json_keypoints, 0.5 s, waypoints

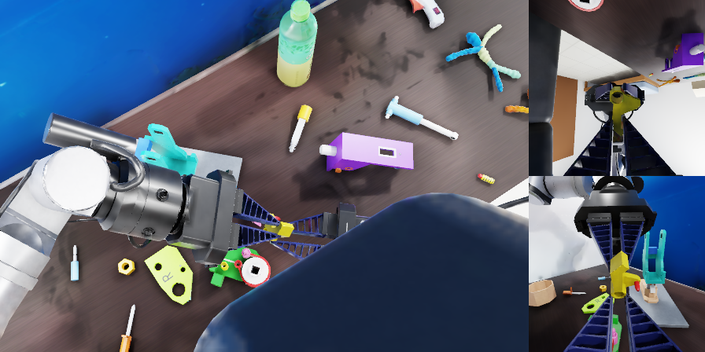R 238 -79 146, 62 78 7, 78 -62 1, 17. L 243 -74 189, -49 -64 -59, 80 -60 -1, 14. Camera 136 6 878, 25 -15 -96, -52 -85 0
{"right": {"points": [164.1, -173.0, 137.2, 223.6, -67.5, 145.5, 252.9, -90.6, 145.9]}, "left": {"points": [301.1, 2.9, 260.2, 256.3, -84.3, 188.8, 228.8, -63.5, 189.0]}}

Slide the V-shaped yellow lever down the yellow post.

{"right": {"points": [164.3, -174.0, 135.3, 219.5, -65.2, 144.4, 257.5, -95.3, 144.7]}, "left": {"points": [300.4, 2.9, 259.9, 249.6, -79.7, 188.5, 233.7, -67.7, 188.7]}}
